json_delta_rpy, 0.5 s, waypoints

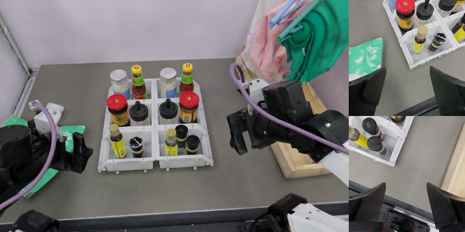R 196 -221 203, 65 27 -71, 39 -92 1, 81. L 195 222 202, 84 -34 -41, -38 -93 0, 82. Camera -197 -7 765, 64 -4 -76, -6 -100 0

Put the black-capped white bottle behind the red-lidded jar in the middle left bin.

{"done": true}
